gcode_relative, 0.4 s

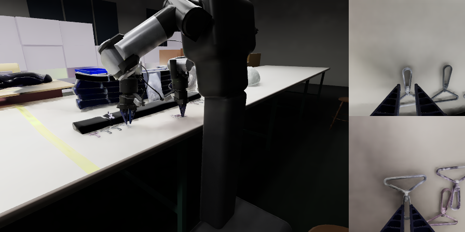R 208 -23 21, -1 0 -100, 89 -46 -1, 9. L 333 256 22, -7 12 -99, 2 99 12, 21. Camera -503 790 372, 65 -69 -31, -73 -69 -1

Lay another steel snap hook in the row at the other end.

T1 G91 G1 X8.8 Y-14.7 Z45.8 A-0.1 B0.1 C0.0 S0.0
T2 G91 G1 X-0.4 Y-18.9 Z42.6 A-5.9 B-3.6 C0.1 S22.3
